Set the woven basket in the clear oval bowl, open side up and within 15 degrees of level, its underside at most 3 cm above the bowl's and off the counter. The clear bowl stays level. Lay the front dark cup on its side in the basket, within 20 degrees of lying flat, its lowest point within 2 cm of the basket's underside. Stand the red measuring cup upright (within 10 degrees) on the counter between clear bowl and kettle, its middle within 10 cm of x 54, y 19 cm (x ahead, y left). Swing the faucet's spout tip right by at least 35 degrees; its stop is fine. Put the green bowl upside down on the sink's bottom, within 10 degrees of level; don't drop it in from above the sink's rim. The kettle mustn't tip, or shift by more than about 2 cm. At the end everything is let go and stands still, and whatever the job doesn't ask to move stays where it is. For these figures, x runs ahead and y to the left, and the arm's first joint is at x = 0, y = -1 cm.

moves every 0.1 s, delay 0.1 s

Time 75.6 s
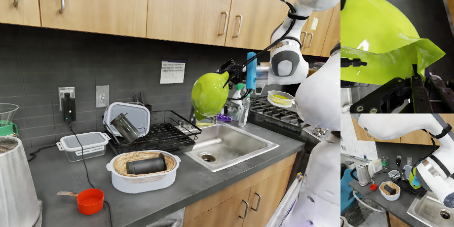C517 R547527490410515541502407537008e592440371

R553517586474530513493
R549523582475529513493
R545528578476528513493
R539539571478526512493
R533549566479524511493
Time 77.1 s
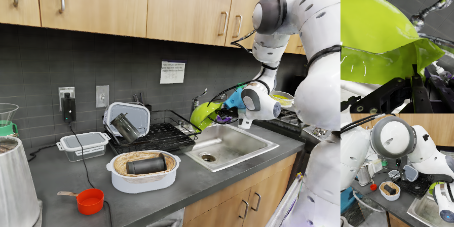C517 R570585538447531579565454561008e582474414

R508573523500504500493
R507566521501503500493
R506554518502503501493
R505544514502503501493
R505534512502503501493
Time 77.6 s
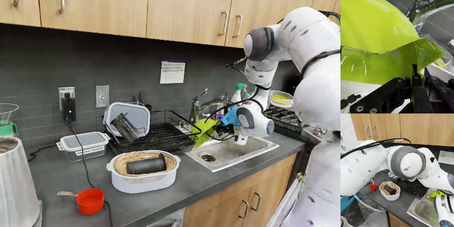C517 R571609542448533579565455562008e583491423

R505526510502503501493
R505522509502504501493
R505520508502504501493
R505516506502504501493
R505513505502503501493
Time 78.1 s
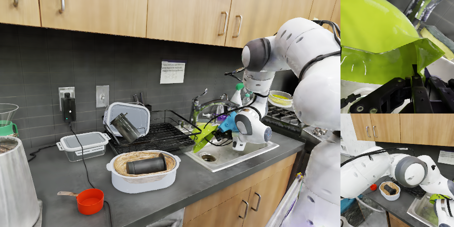C517 R571616543448533579565455561008e583499425

R506512504502503500493
R506512503501503500493
R505512502501503500493
R505512502501503500493
R505511502501503500493
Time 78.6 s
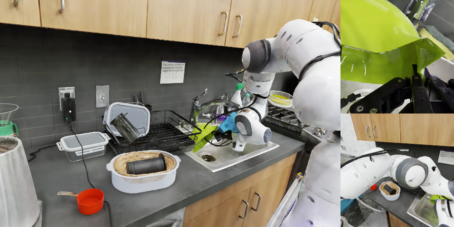C517 R571617544448531580566456561008e584500426

R504510501
R503508500
R501507499
R500506498499500497493
R500506497499500497493
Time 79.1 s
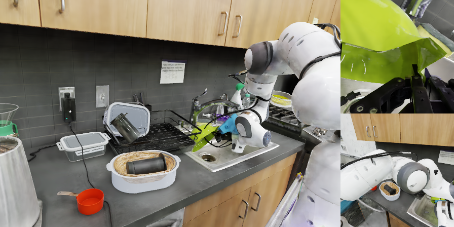C517 R572618545450529581568456558008e587502426

R500506497
R500506497
R500506497
R500506497
R500506497
R500506497
R500506497
R490512497497499499514
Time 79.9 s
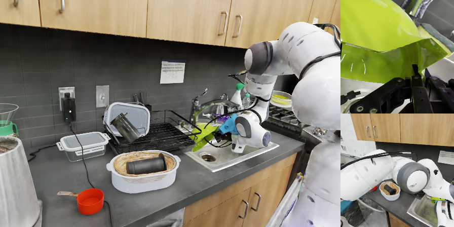C517 R572618545450529582568455558008e586502426

R479517498495499501500
R468527498493498501500
R459527500493496503492
R460522503494491499495
R464517504495487496500
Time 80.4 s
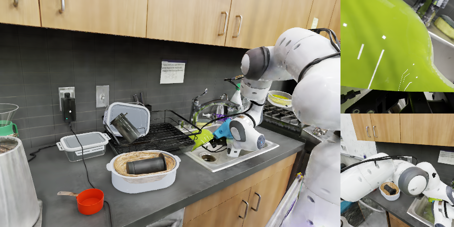C517 R565627543449534579566457562016e584507427

R477513505496484491516
R489510505497484488510
R503507506499484485521
R511505507500485483512
R515505506500486482524
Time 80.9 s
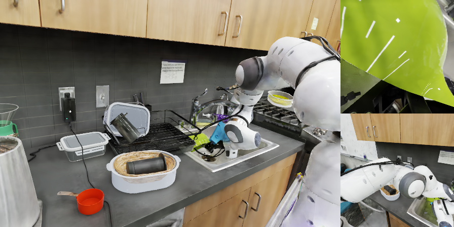C517 R560636543442544568545448573034e581515427

R517506505500486481514
R515508498496488482510
R514509491491491483500
R512510482485494485488
R511510476480498486491
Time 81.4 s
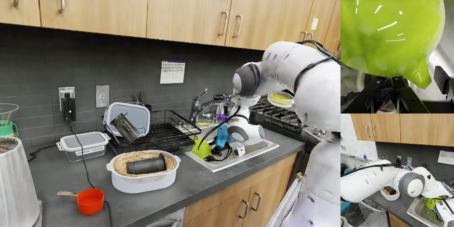C517 R568643541445560558519442579050e579518427

R513504477477502487493
R517500478476505488500
R521493484476507488507
R524488489477509489507
R527485494482508489513
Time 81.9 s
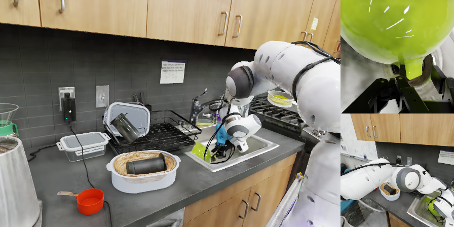C517 R574648534458582539509461591045e573518426

R528484497486506490507
R528483501496501492513
R528482504503496494507
R528480507510492495513
R529478508514489496507
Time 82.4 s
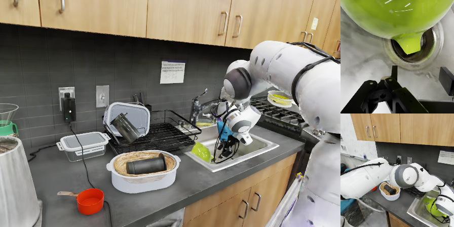C517 R583646534469589534502465594063e571517425

R529475509516488497515
R527472510518487498511
R525469510518487498515
R523466510519487499508
R522459503516490500510
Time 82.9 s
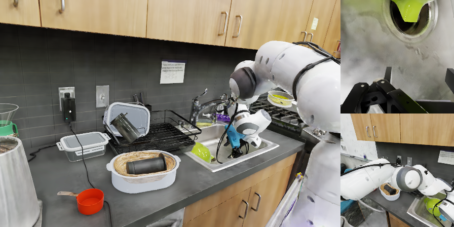C517 R595644538469583547481446582082e576516427

R519453495512492501500
R515440483507495503500
R510428474504497505500
R503415468502499507500
R497406463501500508500
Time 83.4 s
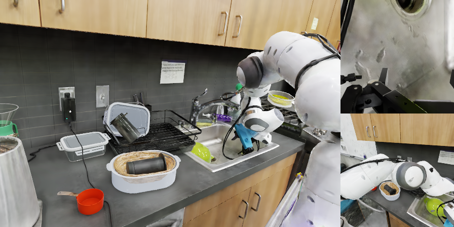C517 R606633537469578554470438572088e581506426

R490405455499501508500
R484407447498500507500
R477416441497500507500
R473424438497500507500
R475437441497500506500
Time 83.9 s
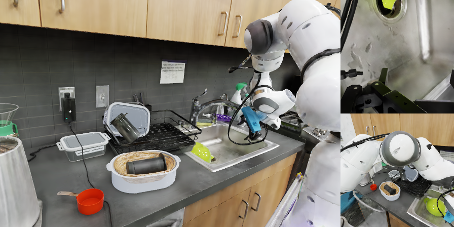C517 R606606528468576556471436571088e580481418

R478447446497500506500
R485462458497501505500
R490474468498501505500
R493482476498501504500
R495487481498502504500
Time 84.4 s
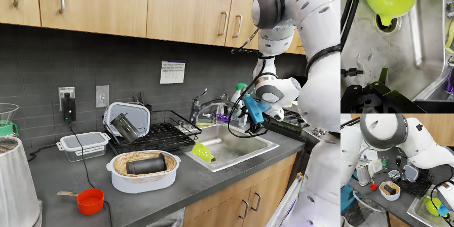C517 R601594518465576555471435571088e579466409

R495487484498502504500
R495487486498502504500
R495486488498502504500
R496488491499502503500
R497492495499501503500
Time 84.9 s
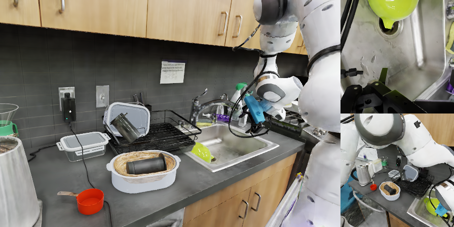C517 R600592515465576555472436572088e579464407

R498497497
hold
R500503501
R499503502
R500503503
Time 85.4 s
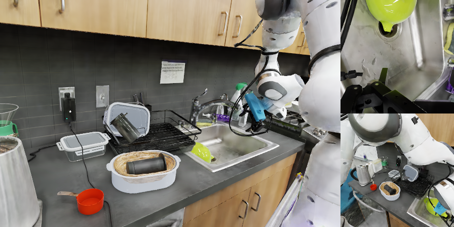C517 R600590513464576554475436572088e580461405

R501503503
R501503503
R502503503
R502503503
R501502503
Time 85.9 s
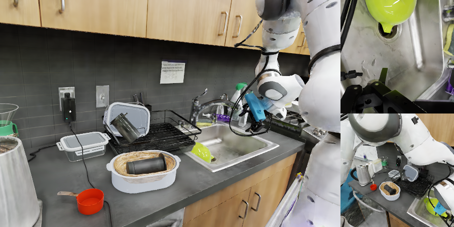C517 R599590513463576554475436572088e580462405

R501502504
R501501503
R501500503
hold
hold
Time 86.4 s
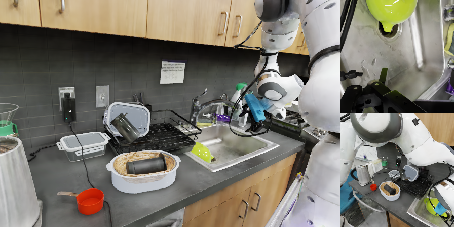C517 R600591513464576554474436572088e579462405

hold
hold
hold
hold
hold
